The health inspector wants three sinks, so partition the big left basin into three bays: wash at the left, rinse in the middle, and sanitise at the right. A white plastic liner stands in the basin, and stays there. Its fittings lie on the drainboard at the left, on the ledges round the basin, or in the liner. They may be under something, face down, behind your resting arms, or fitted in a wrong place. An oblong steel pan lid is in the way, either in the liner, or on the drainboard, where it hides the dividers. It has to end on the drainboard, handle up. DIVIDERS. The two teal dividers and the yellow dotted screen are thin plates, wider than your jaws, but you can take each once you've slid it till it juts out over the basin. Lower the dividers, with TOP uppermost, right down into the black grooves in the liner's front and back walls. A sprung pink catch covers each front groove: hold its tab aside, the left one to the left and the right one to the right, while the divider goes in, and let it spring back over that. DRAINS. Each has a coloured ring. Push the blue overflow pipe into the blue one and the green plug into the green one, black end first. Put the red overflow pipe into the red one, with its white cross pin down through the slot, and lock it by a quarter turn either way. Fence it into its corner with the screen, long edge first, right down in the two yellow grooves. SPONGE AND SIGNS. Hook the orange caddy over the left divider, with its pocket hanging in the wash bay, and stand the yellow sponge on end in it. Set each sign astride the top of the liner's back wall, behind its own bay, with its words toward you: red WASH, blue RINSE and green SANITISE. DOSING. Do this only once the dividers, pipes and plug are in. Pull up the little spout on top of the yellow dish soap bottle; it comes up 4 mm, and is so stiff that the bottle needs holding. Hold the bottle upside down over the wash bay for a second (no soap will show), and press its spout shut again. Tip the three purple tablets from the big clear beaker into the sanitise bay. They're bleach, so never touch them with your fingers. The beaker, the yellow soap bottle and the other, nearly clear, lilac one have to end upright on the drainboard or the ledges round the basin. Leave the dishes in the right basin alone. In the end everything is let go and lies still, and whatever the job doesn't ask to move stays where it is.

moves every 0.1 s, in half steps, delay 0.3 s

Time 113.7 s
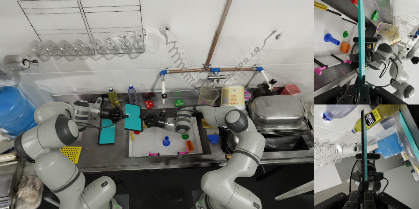C556 R469774413405472513469586460006e606710360 L452766408595532498530413540005e398660324

hold
hold
hold
R529510496
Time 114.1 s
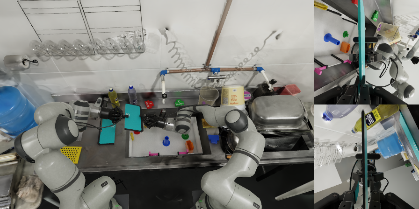C556 R469774413405472513469586460025e606710359 L453766408595532498530413540005e398660324

R558518493
R570516490
R566512481504498494500
R556518474508494483500
R545514479506494484500
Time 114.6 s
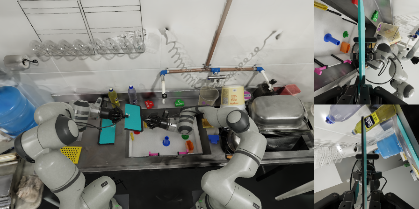C556 R476777412405472514469586460025e609709358 L452766408595532498530413540005e398660324

R544512475508494479500
R543520464513492470500
R542516467513492470500 L521520493497502508495
R537508474511492476500 L542542486494502518495
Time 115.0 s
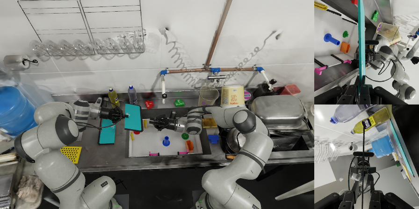C556 R488780408402481510478591464025e614702354 L452766408595532498530413540005e398660324

R531518476508494479500 L558554484494502522495
R521514482507496486500 L537534489497502514495
R524508481507496486500 L527532491498502512495
R529516477510494483500 L532542489495502515495
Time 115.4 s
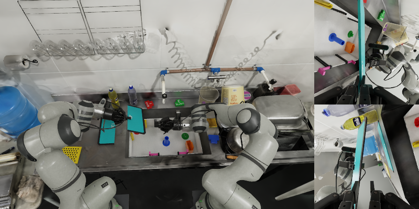C556 R496784403400500503499596472025e613690350 L458772406592540496538417541005e401660325

R538518473510492478500 L554556484493502520495
R527508482505494487500e485464485 L542536491497502514495
R529516481507494486500 L530530489500500515495
R535526474509492481500 L532536484500498520495
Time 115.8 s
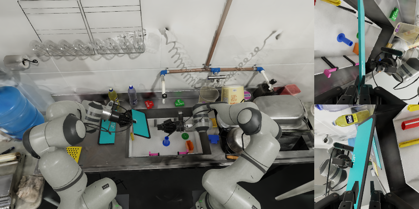C556 R501787399401512500512597479025e612683347 L466780403587549493547423543005e405659326

R541526469510492478500 L554548479500500526495
R524510481505496487500 L541528489501500517495
R530520479507494486500 L527522491503498516495
R547536472511490480500 L523528484505496522495
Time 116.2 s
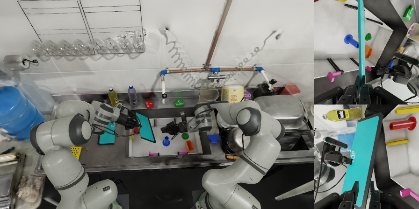C556 R508791395403524496524596487025e609677344 L475788400579561492558430543005e411659327

R551536467511488480500 L543534478506498525495
R548532469512488482500 L548526480508496525495
R549540468513488479500 L531520485509496522495
R549540466511490480500 L525520483510496524495
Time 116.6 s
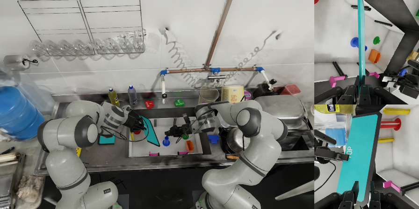C556 R515796390407536492537593495025e607672341 L482794398569572495567439542005e418657327

R549534466516488480500 L537518480513496525495
R551536466519486479500 L540518481514496529495
R540526472513490484500 L528514484509496522495
R538522471517488484500 L537510491510498524495
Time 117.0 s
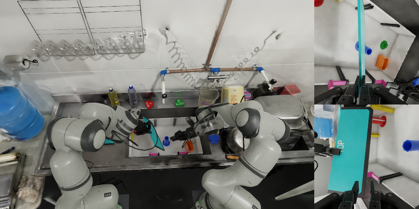C556 R525804384414550489549587508025e606668338 L490799394556583502576448539005e427655325

R545528472524484481500 L548512495511502532495
R531518476516492487500 L541508494508502525495
R522510480513492490500 L545502498504504520495
R527510486519490490500 L535500516503508523495
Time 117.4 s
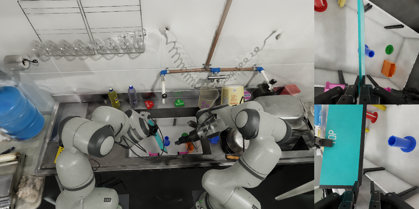C556 R534810378422562489558577526025e604665336 L498801391540591510584459536005e437655323

R529512477519490488500 L555498511504508524495
R526510478517492489500 L567494509502510519495
R525510483519492488500 L551494522497514519495
R526510480519490488500 L553488534495516519495
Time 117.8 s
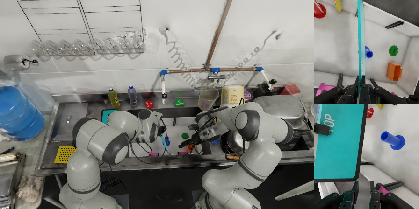C556 R540814373430571492562567542025e602662333 L512801391523596512592474530005e451657319

R518506486512494493500 L541492520497510514495
R507502495 L540496513496510510495
L540492522495514513495
L556484529493516514495
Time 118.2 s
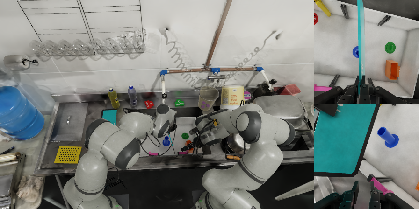C556 R545816370436577496563556553025e602660331 L524799394513599508597486521005e460660318

L550488520494512511495
L530506515497508508495
L520514516499506507495
L520514511498506505495
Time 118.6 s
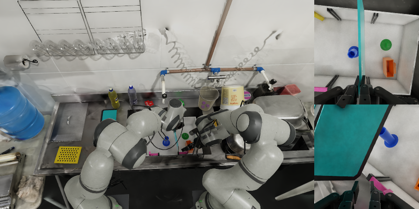C556 R545816370436576497564556553025e602660331 L533797398506600503599494511005e466666320

L517510508498506505495
L512506508498504505495
L512506508
L514508507499504503495
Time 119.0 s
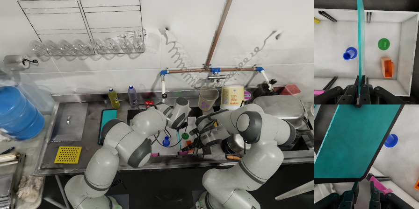C556 R545816370436576497564556553025e602660331 L537800400503600501600497507005e469670323

L509506505
L503506503
L499508503
L498506501
